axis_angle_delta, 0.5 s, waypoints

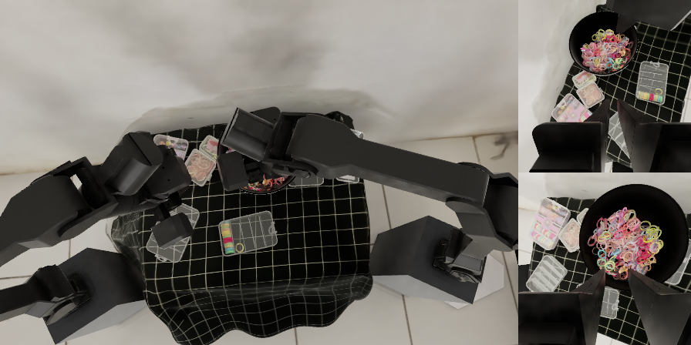R 205 -18 140, 24 23 -94, 23 -96 -17, 26. L 169 130 172, 27 -46 -84, -93 -35 -11, 10. Camera -2 6 829, 27 -2 -96, -9 -100 0

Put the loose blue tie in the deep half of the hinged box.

right position: 1.7 4.4 -7.4; rotation: -0.19 0.58 -0.80 28.5; gripper: 2.7
left position: -0.4 2.3 -7.2; rotation: 0.91 0.22 -0.34 13.7; gripper: 1.0
